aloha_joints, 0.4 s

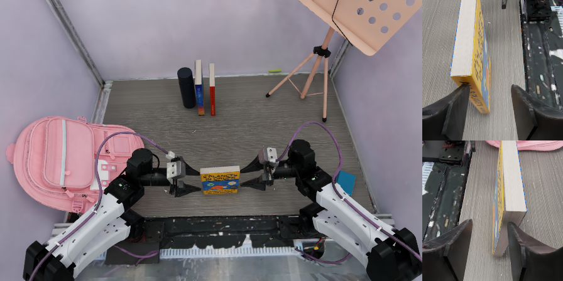R joints 25 43 19 5 -64 -21, 131 -79 180, -1 99 -15, 100 2 6, 42. L joints -34 39 21 -4 52 20, 123 72 181, 4 -97 -23, -100 -3 -5, 45. Camera -188 6 964, 51 2 -86, -2 -100 -4
[-0.590, 0.678, 0.373, -0.064, 0.905, 0.347, 0.52, 0.442, 0.743, 0.326, 0.081, -1.115, -0.365, 0.49]

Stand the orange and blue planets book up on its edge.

[-0.457, 0.708, 0.380, -0.153, 1.038, 0.462, 0.52, 0.263, 0.800, 0.585, -0.688, -1.194, -1.004, 0.50]
